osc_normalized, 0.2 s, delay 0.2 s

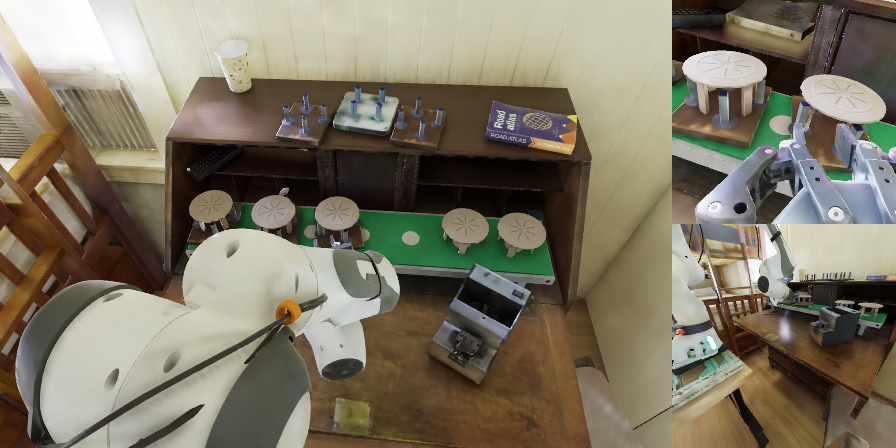R 573 -181 163, 95 6 -30, 10 -99 12, 33. Camera -18 -202 947, 64 -1 -77, -6 -100 -4

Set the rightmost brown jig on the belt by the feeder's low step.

[0.006, 0.009, -0.026, 0.040, -0.017, -0.014, 0.23]
